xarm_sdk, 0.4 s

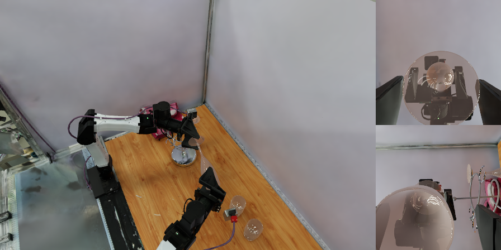R 361 -104 370, 87 49 -5, -5 -1 -100, 87. L 400 59 383, 63 -78 -2, 1 -1 100, 70. Camera 88 -442 1174, 31 57 -76, 88 -47 0
right.set_servo_cartesian([361.4, -104.3, 369.6, -92.6, 0.8, -60.9])
right.set_gripper_position(793)
left.set_servo_cartesian([399.6, 59.1, 382.7, 91.1, 0.2, 38.9])
left.set_gripper_position(637)

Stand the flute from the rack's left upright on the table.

right.set_servo_cartesian([368.0, -106.5, 383.6, -91.1, 0.5, -62.2])
right.set_gripper_position(131)
left.set_servo_cartesian([399.5, 59.8, 384.3, 90.9, -0.1, 39.0])
left.set_gripper_position(268)
